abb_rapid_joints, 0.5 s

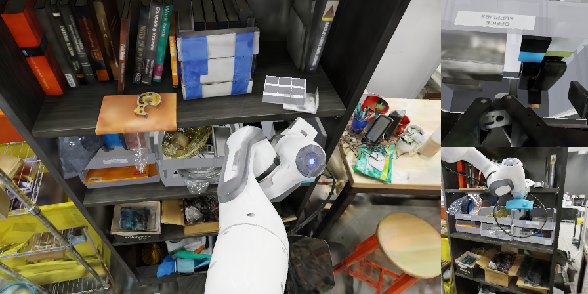R joints -5 -19 -4 -136 44 157 -60, 594 -82 355, 71 17 -69, -24 97 -2, 61. Camera -16 3 1053, 63 8 -77, 13 -99 1
MoveAbsJ [-5.1,-18.8,-4.4,-135.7,44.3,156.7,-59.9], vmax, fine, tool0;
g_MoveTo 60.7;

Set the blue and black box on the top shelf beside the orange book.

MoveAbsJ [-7.8,-17.3,-3.3,-134.8,38.7,153.2,-55.0], vmax, fine, tool0;
g_MoveTo 60.3;
